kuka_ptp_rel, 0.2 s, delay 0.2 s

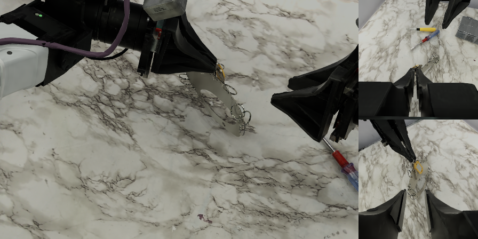R joints 16 107 82 0 -56 -7, 433 -38 216, 27 93 -24, 91 -32 -25, 31. L joints -11 111 79 9 66 18, 448 76 188, 20 -96 -17, -97 -22 7, 2. Camera 134 -4 755, 36 14 -92, 37 -93 0

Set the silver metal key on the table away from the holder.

R: PTP_REL {A1 0.31, A2 -1.18, A3 -1.85, A4 1.74, A5 0.78, A6 0.70}
R: GRIP(32.3)
L: PTP_REL {A1 -1.08, A2 -2.64, A3 -0.86, A4 -3.29, A5 -5.57, A6 -0.03}
L: GRIP(0.0)
